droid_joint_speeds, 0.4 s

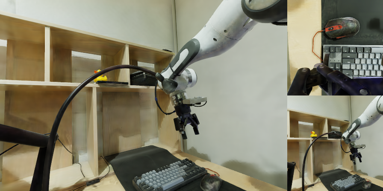R joints -7 37 -12 -78 -1 102 -16, 627 -215 201, -26 -6 -96, 4 100 -7, 88. Camera 239 328 370, 82 -57 7, -57 -82 -5

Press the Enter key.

[0.00, 0.00, 0.00, 0.01, 0.00, 0.00, 0.00, 0.00]
